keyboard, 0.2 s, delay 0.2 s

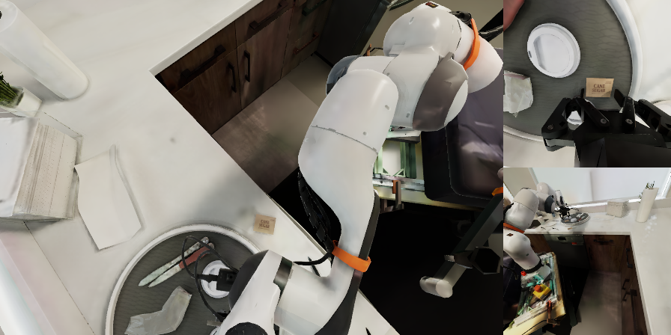R -10 696 -182, -1 99 -14, 99 -1 -13, 71. Camera 737, 0 96 29, 100 0 0

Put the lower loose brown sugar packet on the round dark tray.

> r10 w2
